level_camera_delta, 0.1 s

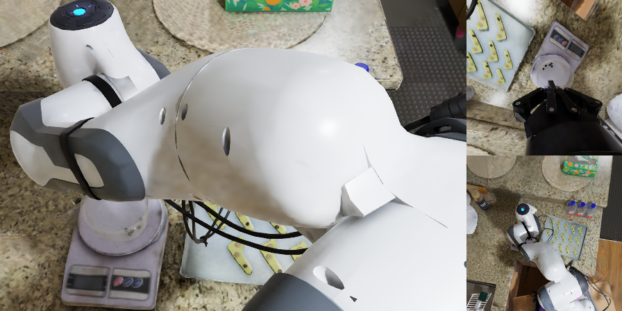R -164 697 456, -1 100 1, -91 -1 -41, 0. Camera 812, 2 80 60, 100 -2 0

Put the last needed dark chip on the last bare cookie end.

R484501506499504499501
